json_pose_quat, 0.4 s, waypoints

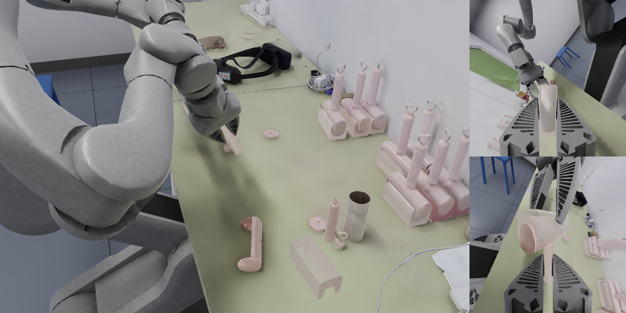R 421 16 123, 36 51 -78, 89 7 45, 21. L 381 87 185, 4 -94 -35, -59 26 -76, 46. Camera 161 -839 677, 26 78 -57, 95 -31 0
{"right": {"position": [0.421, 0.016, 0.123], "rotation": [0.024, -0.599, -0.730, -0.329], "gripper": 0.021}, "left": {"position": [0.381, 0.087, 0.185], "rotation": [0.163, 0.266, -0.776, 0.548], "gripper": 0.046}}

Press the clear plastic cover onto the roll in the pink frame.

{"right": {"position": [0.416, 0.025, 0.128], "rotation": [0.031, -0.590, -0.734, -0.335], "gripper": 0.003}, "left": {"position": [0.382, 0.085, 0.182], "rotation": [0.163, 0.266, -0.777, 0.547], "gripper": 0.031}}
